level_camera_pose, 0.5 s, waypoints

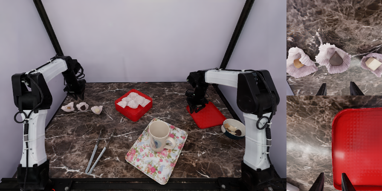R 289 599 552, 0 100 -2, 98 1 21, 28. L -397 553 624, 0 100 2, 100 0 -7, 36. Camera 652, -1 65 76, 100 1 0
R572650388500600498598501521028 L401638406500600502600500493036

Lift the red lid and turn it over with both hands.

R573660387500600498598501522028
